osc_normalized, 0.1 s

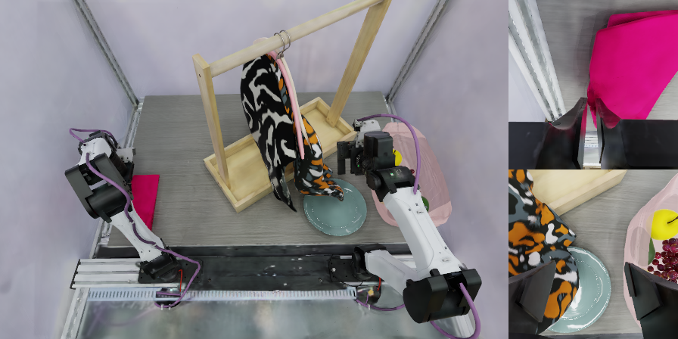R 295 -287 199, 78 -4 -62, 4 -99 12, 86. L 271 495 37, 0 1 -100, 6 -100 -1, 9. Camera -168 19 947, 50 1 -87, 0 -100 -2

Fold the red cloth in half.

[0.000, 0.000, 0.000, 0.000, 0.000, 0.000, -1.00, -0.002, 0.002, 0.003, 0.000, 0.000, 0.000, 0.86]
